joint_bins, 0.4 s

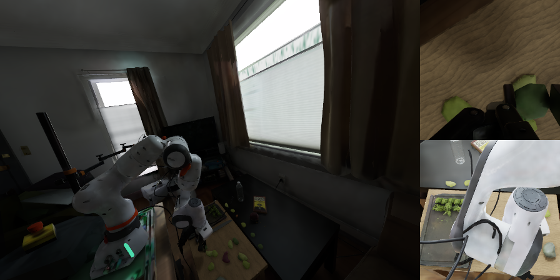R joints -16 61 8 -142 10 201 10, 326 -34 89, -3 5 -100, 51 86 3, 30. Camera 255 -620 885, 37 90 -22, 89 -41 -18

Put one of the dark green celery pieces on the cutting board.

197 124 127 149 144 107 140 1
